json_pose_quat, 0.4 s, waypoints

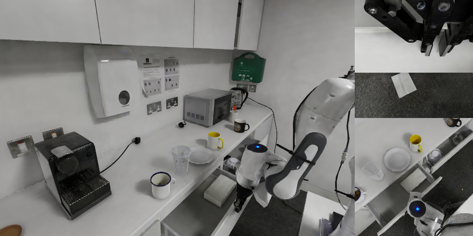R 400 131 -77, 9 1 -100, 0 -100 -1, 18. Camera 228 773 601, 61 -71 -35, -76 -65 0
{"arm": {"position": [0.400, 0.131, -0.077], "rotation": [0.003, -0.999, 0.002, -0.047], "gripper": 0.018}}

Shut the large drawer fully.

{"arm": {"position": [0.500, 0.127, -0.077], "rotation": [-0.001, -0.986, 0.006, -0.164]}}
